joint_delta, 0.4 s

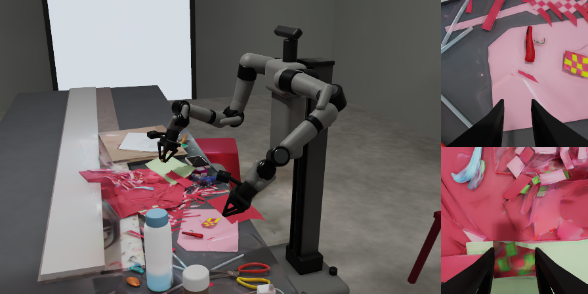R joints -8 6 -9 -110 22 89 13, 515 -129 109, 41 8 -91, 22 -98 2, 38. L joints -8 90 -23 -96 58 10 -33, 441 457 129, 56 -32 -77, -50 -87 0, 26. Camera 913 1701 841, -32 -88 -34, -94 34 0

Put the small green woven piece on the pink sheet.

R513468443500535501561497 L500500500500500500500502
